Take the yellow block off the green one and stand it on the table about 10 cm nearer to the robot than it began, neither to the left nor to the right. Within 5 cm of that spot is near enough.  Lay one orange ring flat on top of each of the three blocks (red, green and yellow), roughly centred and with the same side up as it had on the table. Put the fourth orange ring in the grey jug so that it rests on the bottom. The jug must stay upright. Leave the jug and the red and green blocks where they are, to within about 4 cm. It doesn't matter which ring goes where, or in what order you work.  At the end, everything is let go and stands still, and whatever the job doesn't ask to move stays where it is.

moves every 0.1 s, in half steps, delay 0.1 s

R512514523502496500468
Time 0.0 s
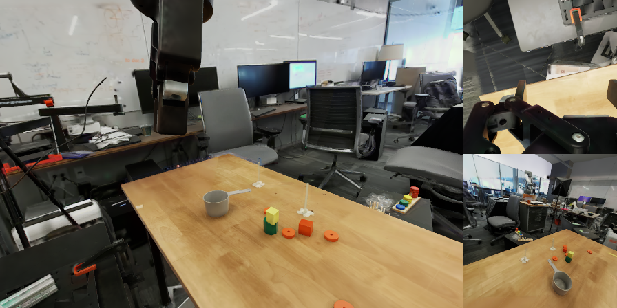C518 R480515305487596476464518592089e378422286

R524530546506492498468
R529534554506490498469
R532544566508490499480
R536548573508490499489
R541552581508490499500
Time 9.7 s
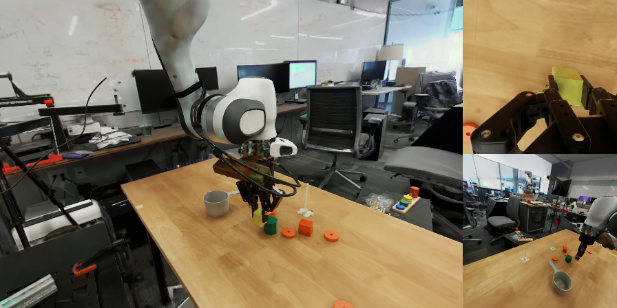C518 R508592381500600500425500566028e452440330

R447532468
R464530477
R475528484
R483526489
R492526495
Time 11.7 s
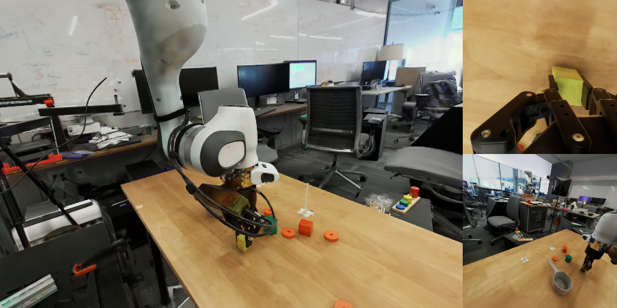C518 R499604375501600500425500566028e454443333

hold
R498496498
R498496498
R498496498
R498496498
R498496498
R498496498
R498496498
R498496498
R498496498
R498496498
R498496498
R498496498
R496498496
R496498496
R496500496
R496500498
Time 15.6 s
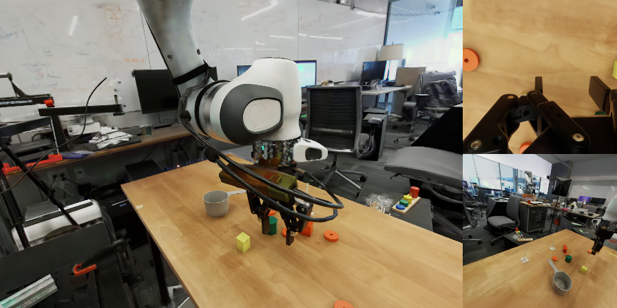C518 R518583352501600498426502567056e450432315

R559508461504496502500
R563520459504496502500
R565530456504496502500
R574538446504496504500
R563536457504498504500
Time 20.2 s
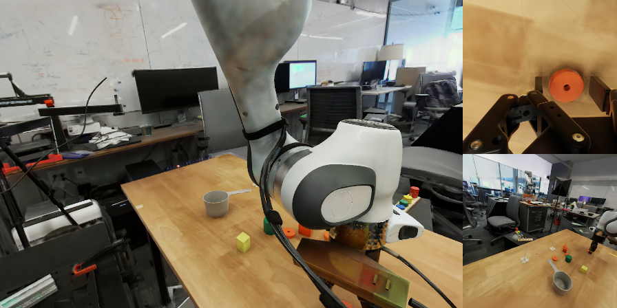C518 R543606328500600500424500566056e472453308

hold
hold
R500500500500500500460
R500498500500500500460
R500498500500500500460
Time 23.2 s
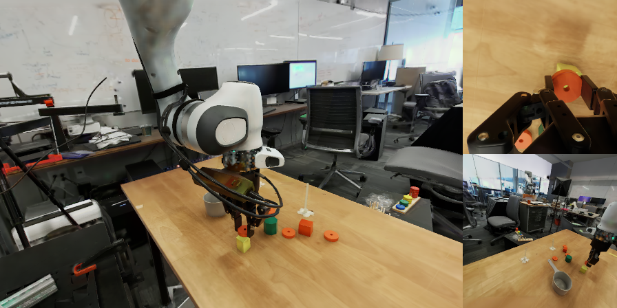C518 R499592372497600500424498564036e449435325

R502512518499504494490
R505518512499504494490
R509524509499504494490
R511528507499504494490
R511532509
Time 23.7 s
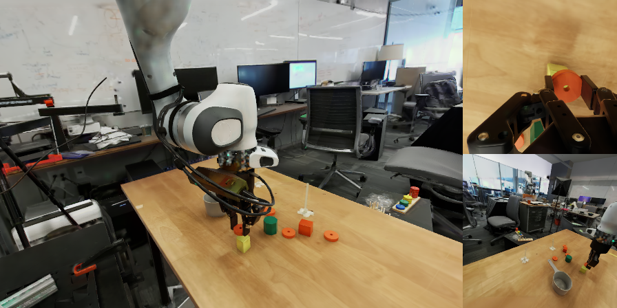C518 R497593373498600500424498565036e448436327

R511532509
R513526509
R513520511
R515516511
R517512511
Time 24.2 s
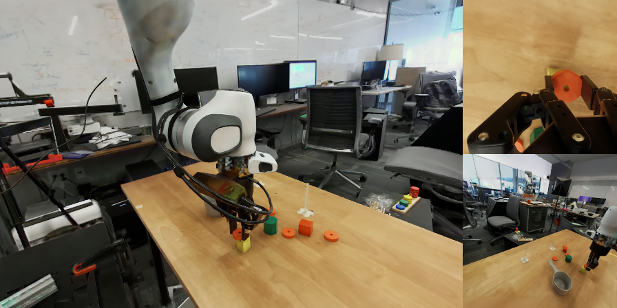C518 R496596373498600500424498565036e450437328

R517512511
R517512511
R513512511
R511510511
R509506507
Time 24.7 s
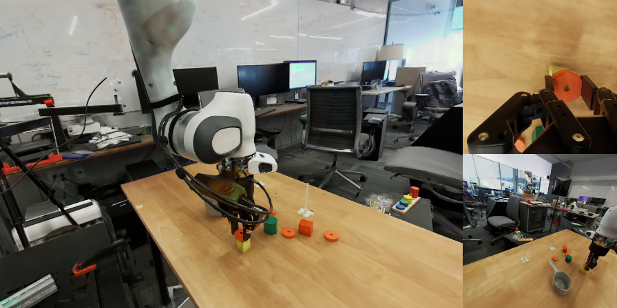C518 R498597374500600500425500566036e450438329

R506502503
hold
hold
hold
R498498498
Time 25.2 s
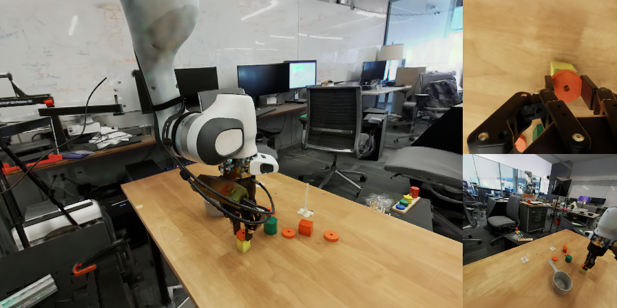C518 R499597375500600500425500566036e450439330

R498498498
R498498498
R498498498
R498498498
R498498498
R498498498
R498498498
R498498498
R496498498
R498498498
R498498498
R498498498500498502520
R498498498500498502520
R498484498500498502520
R498470498500498502514
R510450501500514502505
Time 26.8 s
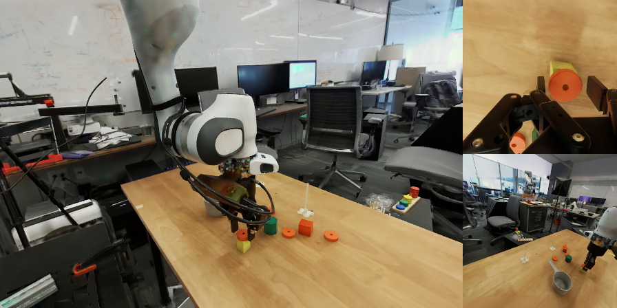C518 R499597375500600500425500566056e450438329

R520436502500530502500
R541436511500546502500
R558440521500552502500
R575460530500556502500
R585478533500556502500
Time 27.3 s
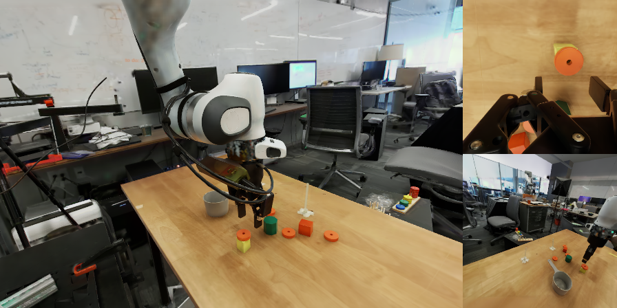C518 R506586376501600501442500581056e448435327

R589504537500558502500
R590524541498558502500
R588550545498558504500
R584566545498558504500
R574582542498556504500
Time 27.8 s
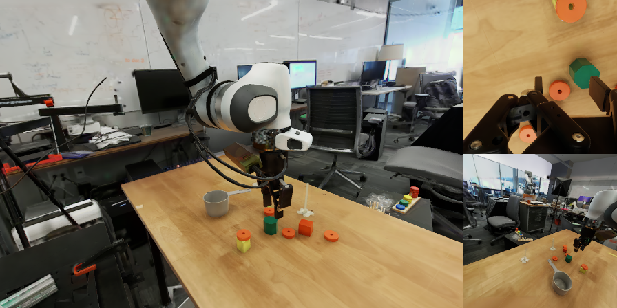C518 R522586380501600501474500596056e452440330

R561586537498550502500
R545578532498540502500
R530570528498536502500
R522560524500532502500
R518552521500530500500
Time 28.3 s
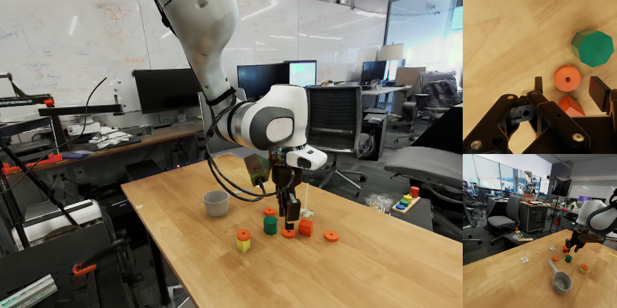C518 R529597383500600500499500600056e458450336

R513546517500526500500
R513542517500522500500
R511534515500516498500
R511532515500510498500
R509532515500508498500
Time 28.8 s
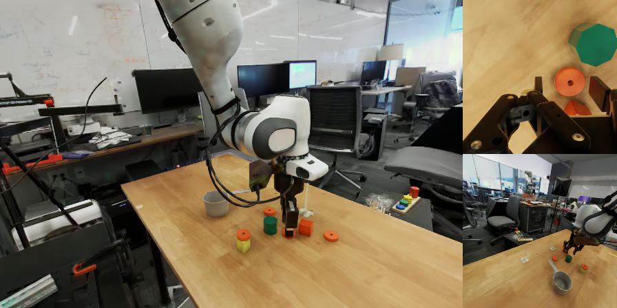C518 R530602383499600500509500600056e460454338

R509534515502506498500
R509534513
R509528513
R509524513
R509518513
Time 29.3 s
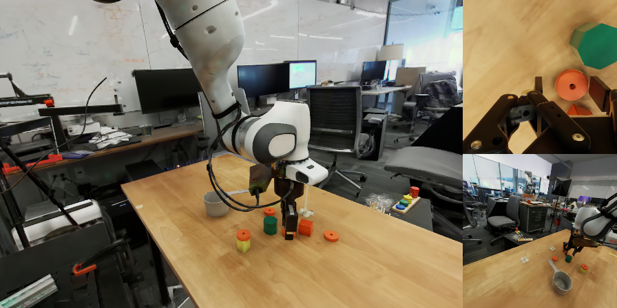C518 R530604384499600500510500599056e461456339

R509516513
R509516513
R507516513
R507516511
R505512508
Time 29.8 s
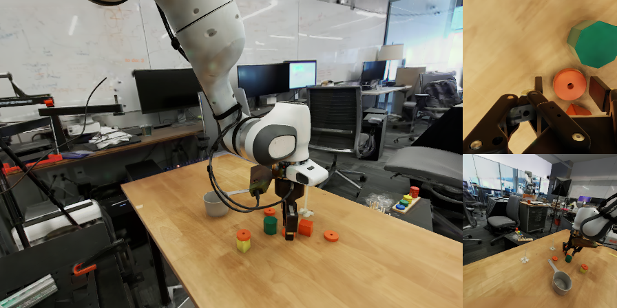C518 R530605385499600500512500599056e461457340

R502508504
hold
hold
R500496498
R500496498
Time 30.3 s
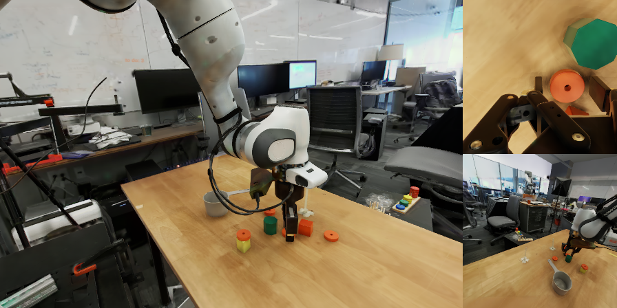C518 R531606386500600500512499599056e461459341

R498496498
R498496498
R498496498
R498496498
R498496498
R498496498
R498496498
R498496498
R498496498
R498498498
R496498498
R496500498
R496500498
R496500498498500502460
R496498498498500502460
R496498498498500500460
R498498498500500500460
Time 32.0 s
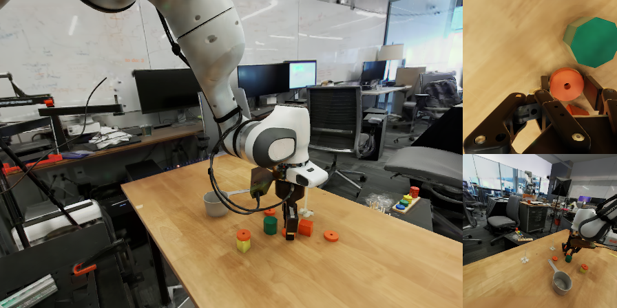C518 R531606385500600500512500599036e461458341

R494482499500500500464
R492464497500500500464
R498436498500492500464
R506412499498486500490
R532404501498480500490
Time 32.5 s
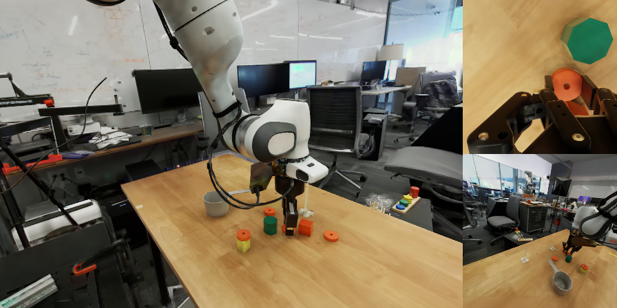C518 R531600386500600501510499599036e460455340

R558406501498476500490
R566450498498478500490
R564494499498480498490
R552528502498484498490
R541546509498486500490
